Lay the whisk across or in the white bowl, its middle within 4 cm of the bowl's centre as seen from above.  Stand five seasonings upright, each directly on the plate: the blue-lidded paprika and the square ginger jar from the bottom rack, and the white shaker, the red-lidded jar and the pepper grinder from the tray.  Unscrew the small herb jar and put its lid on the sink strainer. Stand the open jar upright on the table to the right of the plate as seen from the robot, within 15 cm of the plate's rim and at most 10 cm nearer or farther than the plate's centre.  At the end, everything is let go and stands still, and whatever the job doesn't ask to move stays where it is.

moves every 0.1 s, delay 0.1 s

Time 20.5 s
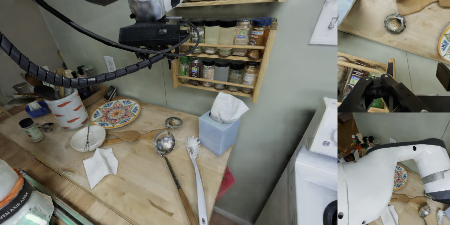C536 R492552387504593537401498514065e386469306

R547482495513500497500
R547482494513499497500
R545482493513499498500
R544482493513499498500
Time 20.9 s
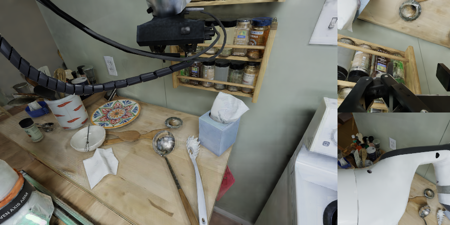C536 R505545383507587550401500514065e391469307

R545482492513498498500
R545483492513498498500
R546483492514498498500
R547484493514498498500
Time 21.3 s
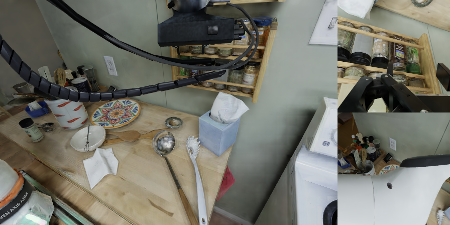C536 R517538378508578562401499513065e396470309

R548484493515498498500
R549485493516498498500
R551486492516498498500
R552487491517498497500
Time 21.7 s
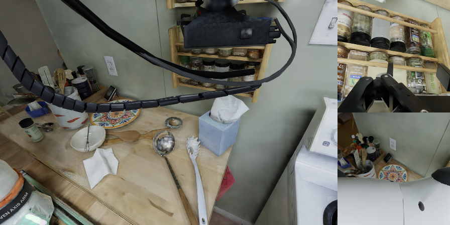C536 R529531374508566574401499512065e405472313

R552488492517498497500
R552488492518498497500
R553489492518498498500
R553489491519498498500
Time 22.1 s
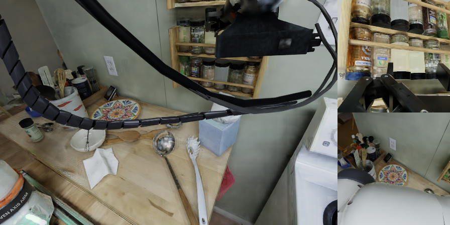C536 R541525370508550586401499510065e416477316

R553490491519498498500
R551492493518498498500
R541497497513498498500
R536500505511498498500
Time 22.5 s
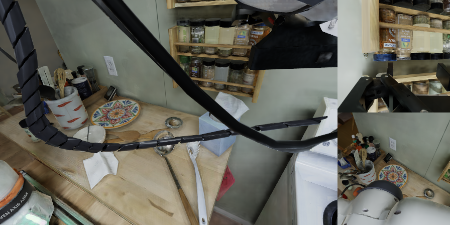C536 R554519365508531595400499509065e430484316

R531500512509498499500
R528500515509498499500
R525501514508499500500
R519504513505499500500
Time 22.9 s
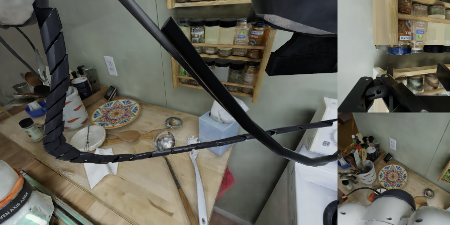C536 R561517366507521598400501507065e438491315

R514506513
R510507514
R508506514
R508507514
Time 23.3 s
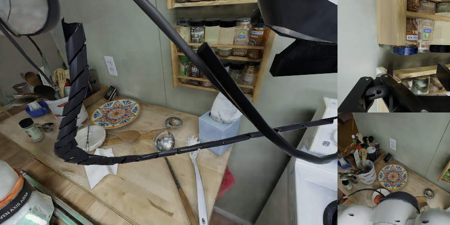C536 R563518369506518598400501506065e441494315

R508508514
R508508512501502502500
R509507510501502502500
R509507509501503502500
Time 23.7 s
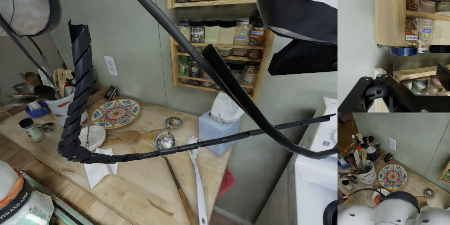C536 R563518371505518598400501505065e441494316

R509507508500503502500
R509507508500503502500
R509507508500503502500
R508506507
R506505506
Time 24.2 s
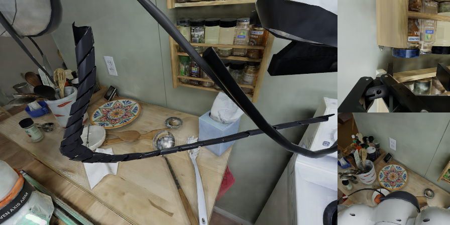C536 R564519372506518598400501506065e441495316

R504502503
hold
R501498499
R500499498
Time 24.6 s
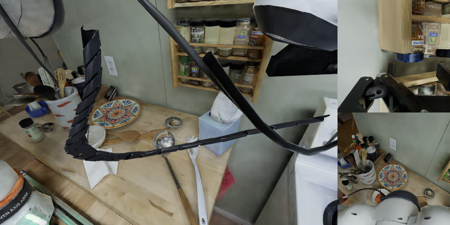C536 R565520373507518598400499507065e442495317

hold
hold
hold
hold
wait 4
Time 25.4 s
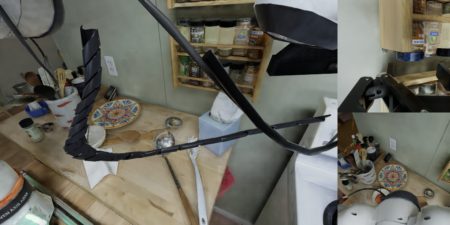C536 R566520373507518598400499508065e442495317

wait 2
R500502509
R501504518
R502505526
R503505529
R504504526
R504502521
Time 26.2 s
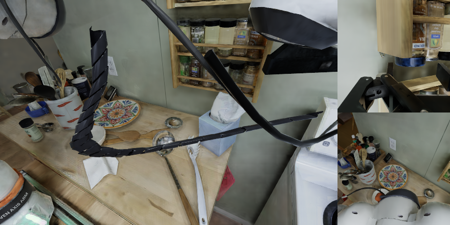C536 R565521378506518598400499506065e442496319

R505501517
R505501515
R504500512
R504500512
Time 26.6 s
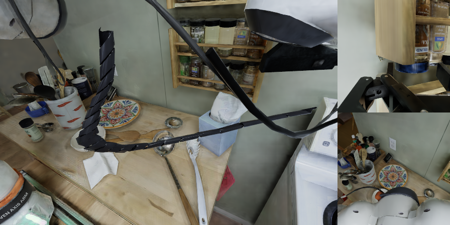C536 R565522382506518598400499506065e442496320

R504500512
R504500514
R504500514
R504500512
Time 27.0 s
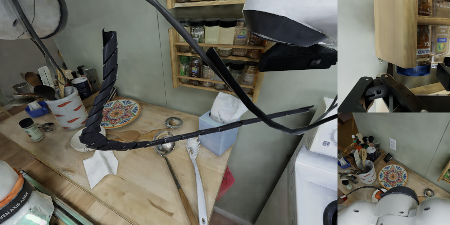C536 R566522384506518598400500506065e442497321

R504500509
R504499506
R503499505
R503498505
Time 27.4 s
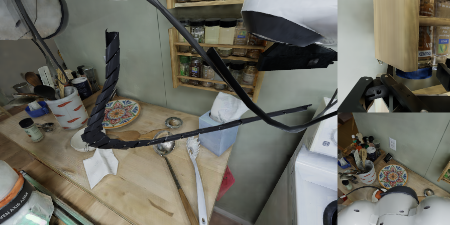C536 R566523386506518598400500506065e442497321

R502499505
R502499504501500500460
R501500502501500500460
R501501500500500500460
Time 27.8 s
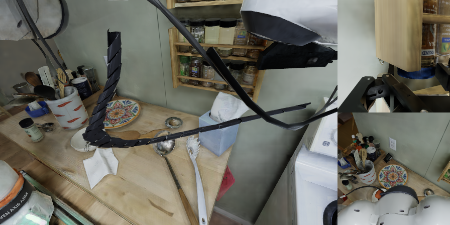C536 R566522387507517598400500507058e442497322

R500501499500500500460
R500501499500500500460
R500501499500500500460
R500501499500500500460
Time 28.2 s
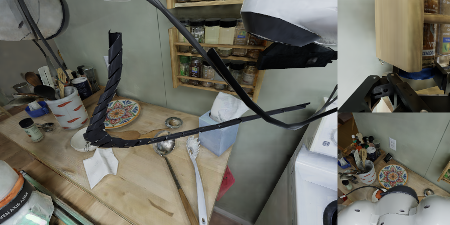C536 R567522387507517598400500507052e443497322

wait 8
R499495497504500497490
R497490496509500495490
R494486493515500491490
R492483488520500488490
R489483483524500485490
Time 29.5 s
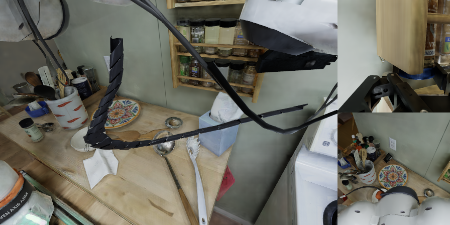C536 R567521387507509599400503507052e443497321

R487484480525500484490
R486485478526500484490
R486486478526501484490
R486486478525501484490
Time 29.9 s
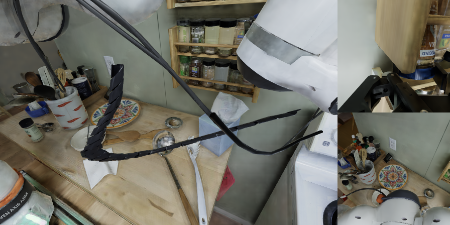C536 R564520383506485599401513508052e444498318

R486485478523501485490
R486483479520501487490
R487480480517501489490
R487478481513501491490
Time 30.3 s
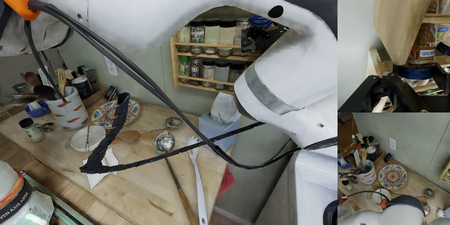C536 R561519377503464593403523512052e447501315

R487477481510501492490
R488475482507501494490
R488473483505502496490
R488472483502502498490
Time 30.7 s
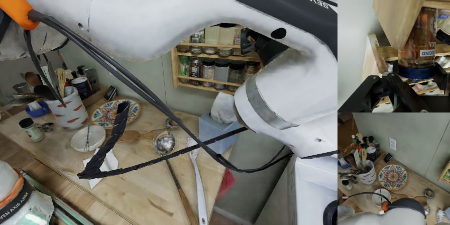C536 R559516373501457590404526514052e447502314

R487471482499502499490
R485473478493502503490
R483478475486502507490
R481482473480502511490
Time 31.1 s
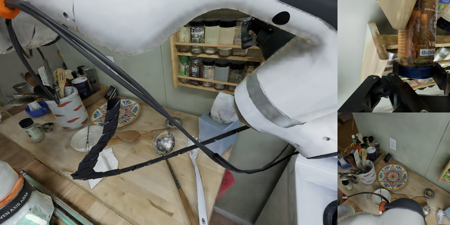C536 R558512370501459591404526513052e445498312

R480483473477502513490
R474489480476501512490
R469496489475499511490
R462504501475497511490
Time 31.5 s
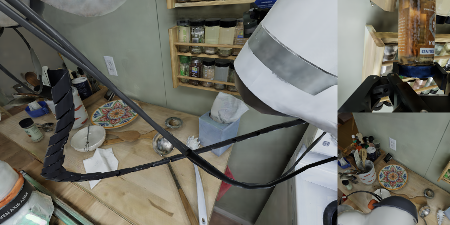C536 R554510362504481598402518508052e438491310

R458508510475495511490
R454512516476494510490
R451513517476493510490
R449515517480493508490
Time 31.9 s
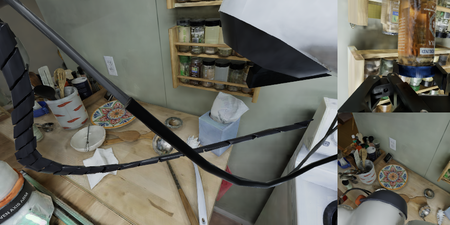C536 R546514364499507600400509499052e430485311

R448515516484493507490
R447516516489494505490
R447518516492494504490
R447518517496495503490
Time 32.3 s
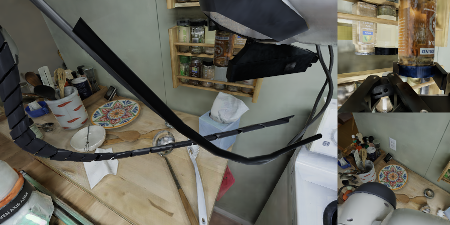C536 R534520369491522597401502490052e424481312

R446518518498495501490
R446518519500494500490
R445518519500494499490
R445518519501494498490
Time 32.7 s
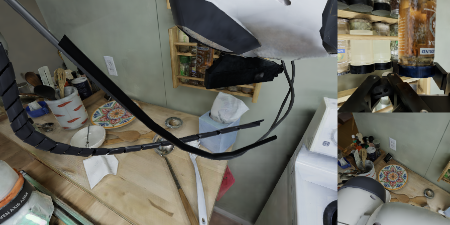C536 R523527375484524596401498485052e419478313

R445518519501494498490
R444517519501494498490
R444517519501494498490
R444516519502493498490
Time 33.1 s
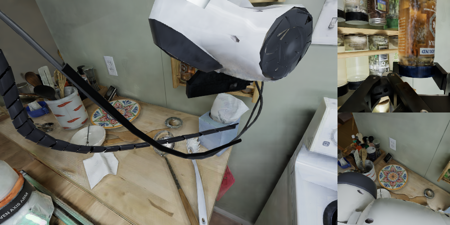C536 R512535381479522595402497479052e415476313

R444516519502493498490
R445517518502493498490
R446517518501494497490
R446516519501494497490
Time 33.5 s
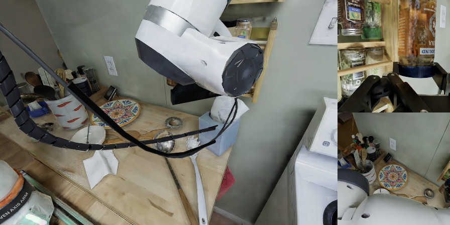C536 R500542387473520594404497473052e412475314

R446515519501494497490
R446514519501494497490
R446513519502494498490
R447513520502494498490
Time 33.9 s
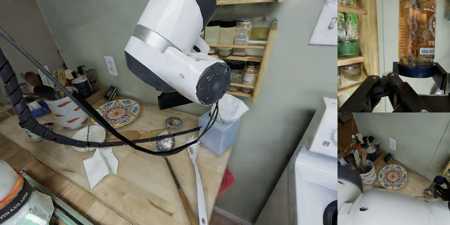C536 R488549393468519593405497468052e409474315

R448512521502494498490
R449511522502495497490
R450510523502495497490
R451508523503496498490
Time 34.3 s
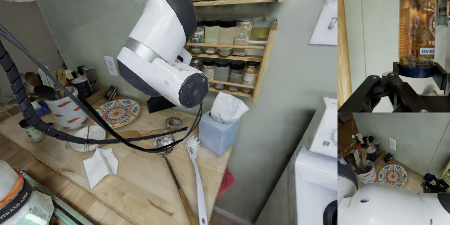C536 R476556400462520590408497461052e407473316

R452508523503496498490
R452508524503497498490
R453508524503497498490
R453507524502497498490
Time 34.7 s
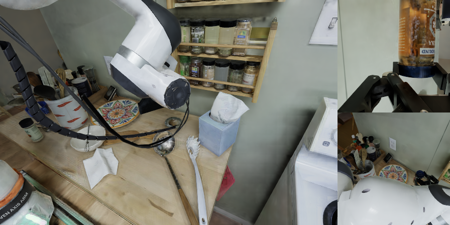C536 R465562407457519588410497457052e406473318

R453507524502497497490
R453506524502497497490
R453506525502497497490
R454506524502496498490
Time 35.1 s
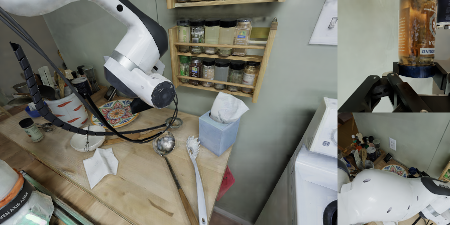C536 R453568416454519587411497454052e405473320

R454507524502496498490
R455507524502497498490
R456509524502497498490
R456511524501496498490
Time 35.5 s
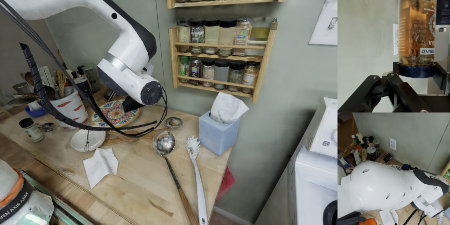C536 R442572424451519585413498450052e403473323

R457512525501496498490
R458513525502496498490
R458513525502496498490
R459515525502496498490
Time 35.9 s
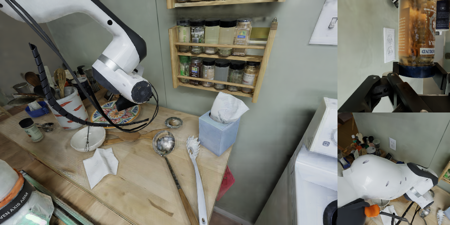C536 R430576432448520583415498447052e403474327

R460516525501496498490
R463519524501497498490
R466522524502497498490
R472528523502498498490
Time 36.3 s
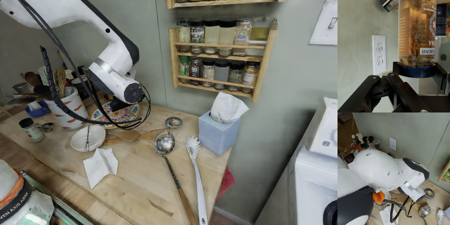C536 R419583439445520581417498444052e404475332

R479532520502498498490
R487525515
R491524512
R494521510
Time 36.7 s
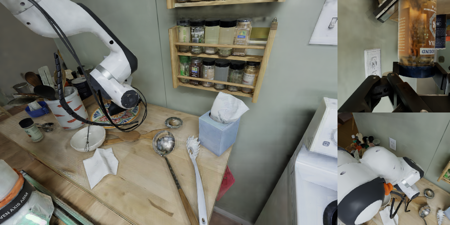C536 R413592444444521580418497443052e407479338

R494518509
R493516508
R493510507
R494507506
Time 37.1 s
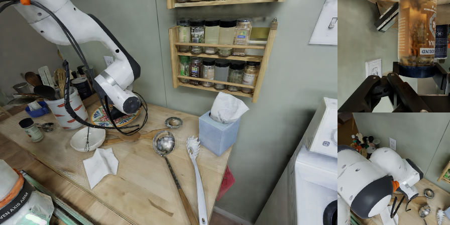C536 R413599446444520580418497443052e411483343

R494505505
R495505504
R494505503
R494506503
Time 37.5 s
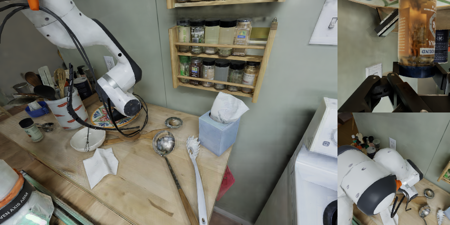C536 R413602447444520580418498443052e413485345

R494505503
R494502503
R494499503
R494497503
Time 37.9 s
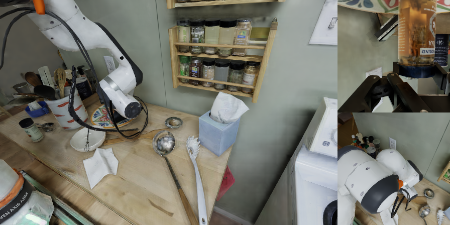C536 R412604447444520580418498443052e414486347

R495497502
R495497501
R497497500
R499498499
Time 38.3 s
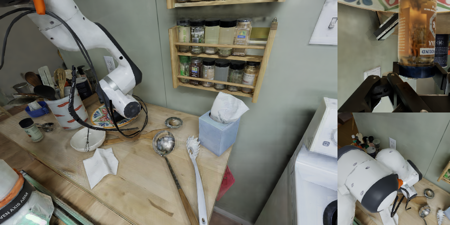C536 R411604448444520580418499443052e414486347

R500498498
R500498498
R500498498
R500498498
R500498498
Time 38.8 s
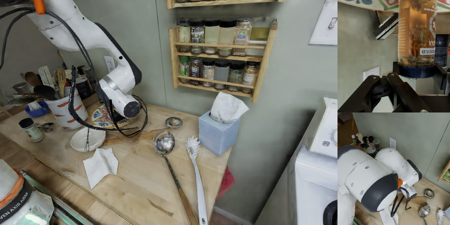C536 R411604448443520580418500442052e414486347

R500498498
R500498498
R499498498
R499498499
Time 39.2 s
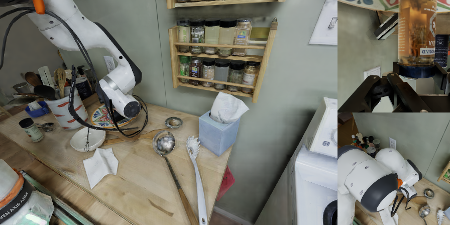C536 R411604448444520580418500442052e413486347

R499498499
hold
hold
hold
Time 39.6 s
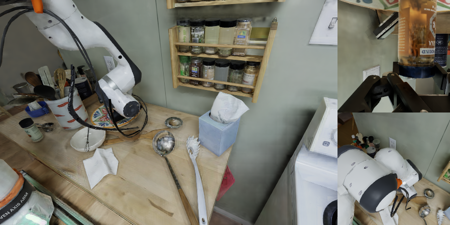C536 R411603447444520580418500442052e413486347

R500500500500500501515
R500500500500500501515
R500500500500500501515
R500501500500500501509
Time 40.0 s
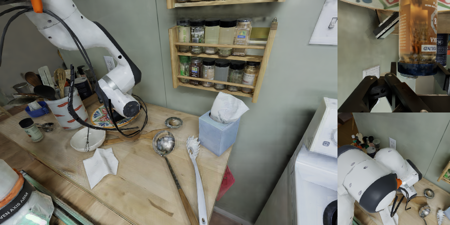C536 R411603447444520580418500442061e413486347

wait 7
R506496494
R510491487
R518484477
R522478469499500499500
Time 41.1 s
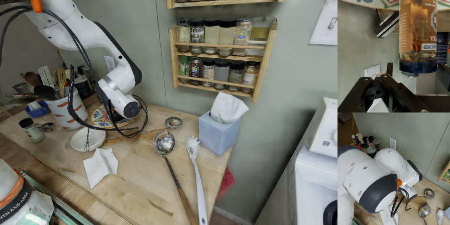C536 R412603446444519581418499443067e413485346

R526472464498501498500
R527468463497501498500
R526467464497502497500
R525467465497502497500
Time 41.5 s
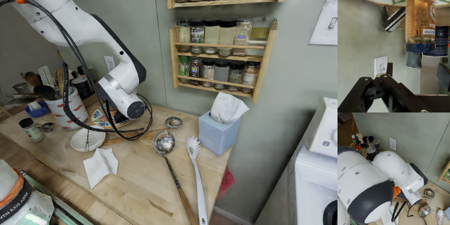C536 R422597439447520582416499446067e412481340

R524468465496502497500
R524470465496502497500
R525470466496503497500
R526471466495503497500
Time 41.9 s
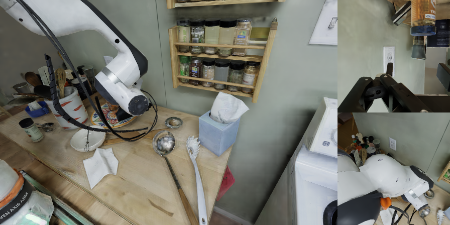C536 R431588430451523584413499450067e407476331

R526471466495503497500
R527472466495503497500
R527473467495503497500
R528473467495503497500
